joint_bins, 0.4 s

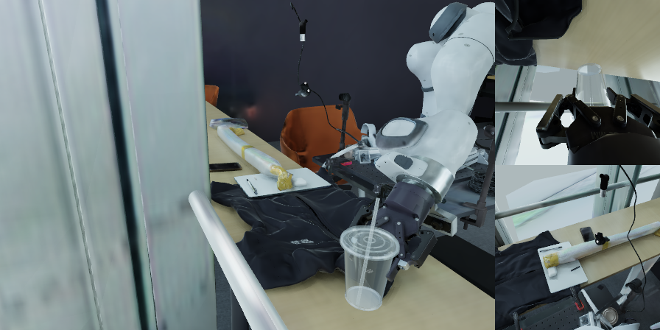R joints 61 65 -35 -78 -41 183 81, 675 542 140, 71 26 -65, -32 95 2, 74. Camera 1060 985 534, -31 -88 -35, -94 33 0

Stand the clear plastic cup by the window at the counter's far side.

127 144 134 152 132 115 129 98
